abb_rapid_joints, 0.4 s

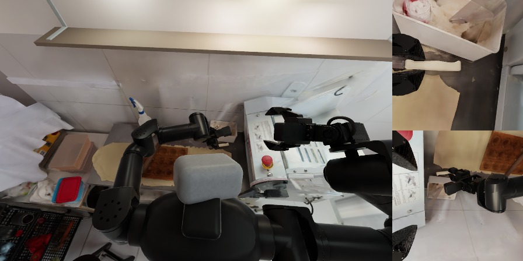R joints 1 -94 -62 -147 -45 57 69, 347 -220 467, 59 35 -73, 77 3 63, 91. L joints -81 14 -88 -85 62 63 -5, 501 -92 41, 25 -37 -89, -95 -25 -17, 16. Camera -18 10 942, 57 5 -82, 8 -100 0
T_ROB_R: MoveAbsJ [0.6,-93.7,-62.1,-147.0,-45.0,57.0,69.5], vmax, fine, tool0;
T_ROB_R: g_MoveTo 91.4;
T_ROB_L: MoveAbsJ [-80.5,14.0,-88.0,-85.4,62.4,63.0,-4.8], vmax, fine, tool0;
T_ROB_L: g_MoveTo 16.0;

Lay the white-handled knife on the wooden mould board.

T_ROB_R: g_MoveTo 92.4;
T_ROB_L: MoveAbsJ [-81.1,15.2,-86.7,-88.0,64.0,64.8,-3.5], vmax, fine, tool0;
T_ROB_L: g_MoveTo 2.0;
